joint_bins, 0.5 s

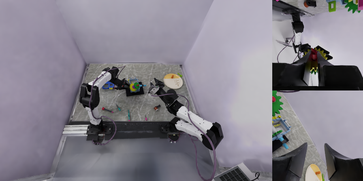R joints 38 47 27 24 2 -54, 284 -128 292, 81 58 9, 28 -51 81, 44. L joints -19 106 85 -64 56 -89, 286 41 203, -22 -80 -56, 94 -33 10, 13. Camera -196 22 937, 53 -3 -85, -2 -100 2

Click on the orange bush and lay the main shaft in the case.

79 144 145 100 105 151 129 128 127 127 129 128 127 0
